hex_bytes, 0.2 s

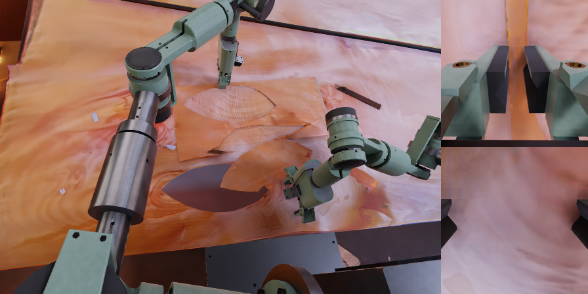R 259 776 225, 0 100 7, -24 -7 97, 75. L 54 740 608, -1 100 1, 11 2 -99, 11. Camera 755, 6 89 44, 100 -6 0

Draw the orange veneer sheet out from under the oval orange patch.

8008008008008008000007767D48057D7810805E4A
